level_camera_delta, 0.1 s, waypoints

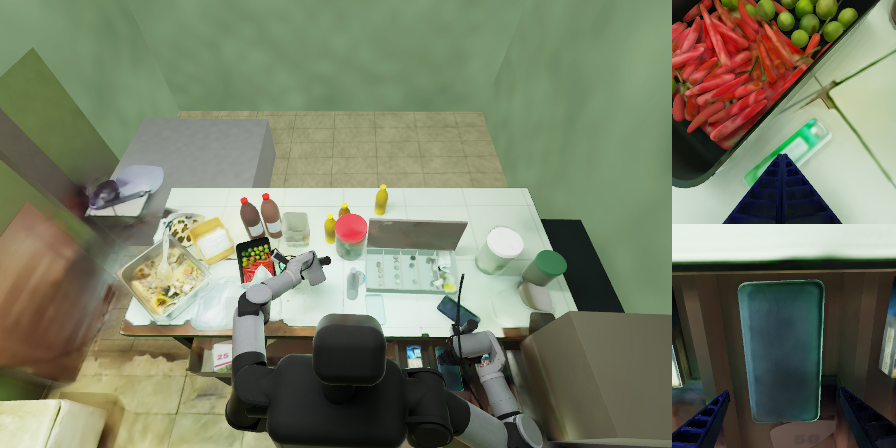R 428 1375 291, 0 100 7, 100 0 0, 87. L -263 1310 660, -57 74 35, 51 -1 86, 2. Camera 1337, -2 82 57, 100 2 0

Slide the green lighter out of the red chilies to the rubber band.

R500500500500500500499 L500506500500500500499
